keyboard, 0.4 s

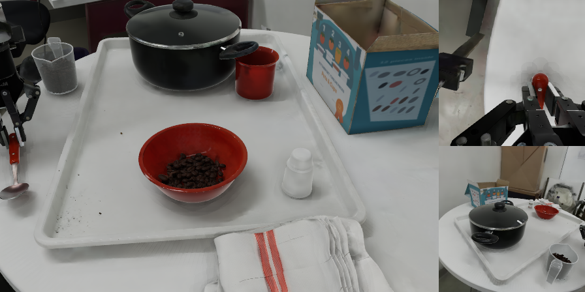R -355 423 555, 5 99 -15, 92 1 38, 17. Camera 442, 0 62 79, 100 0 0

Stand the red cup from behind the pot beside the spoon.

> s1 z19
